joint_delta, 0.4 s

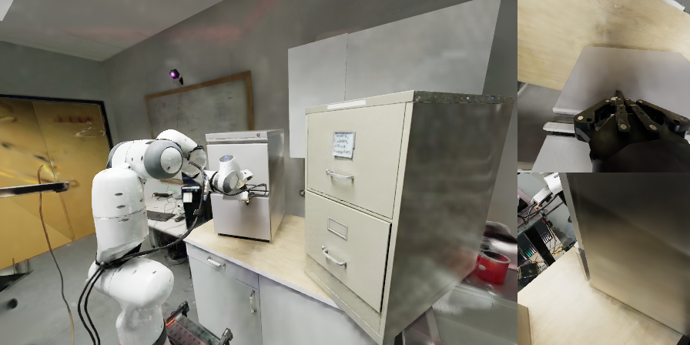R joints 9 4 -2 -123 2 159 -10, 668 93 278, 52 9 -85, -26 96 -6, 0. Camera -183 -554 706, 82 53 -23, 54 -84 -5

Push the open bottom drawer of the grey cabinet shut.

R503548502565501486512500
